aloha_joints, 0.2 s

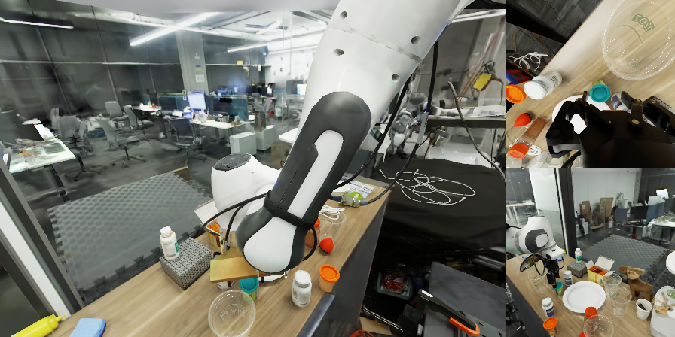R joints 15 32 0 -124 -13 157 67, 548 140 68, 4 -7 -100, 67 74 -2, 73. Camera 267 383 541, 64 -66 -40, -73 -68 -5
[0.259, 0.564, -0.006, -2.158, -0.227, 2.743, 1.178, 0.90]

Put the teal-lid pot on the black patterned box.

[0.274, 0.532, -0.031, -2.202, -0.235, 2.775, 1.216, 0.89]
